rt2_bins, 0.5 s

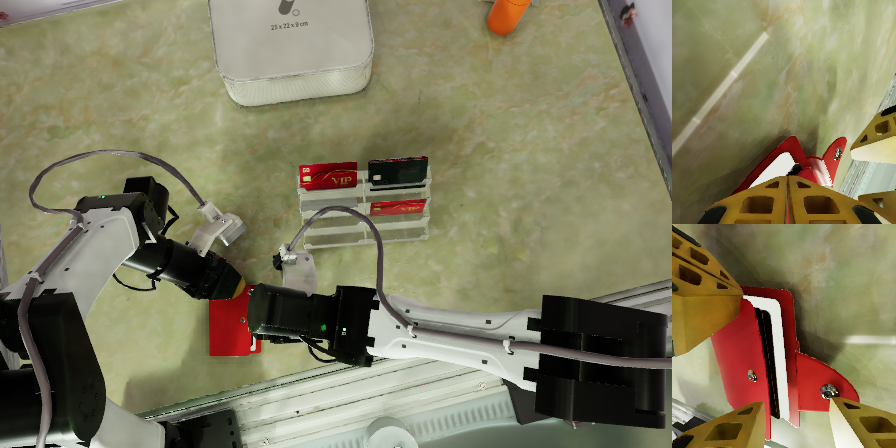R 152 119 43, 11 53 -84, -18 -82 -54, 31. L 212 160 29, -42 -59 -69, -44 -53 73, 0. Camera 144 17 808, 16 -4 -99, -23 -97 0

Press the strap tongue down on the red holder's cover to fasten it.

0 123 113 118 127 129 129 166 128 128 128 129 128 128 255
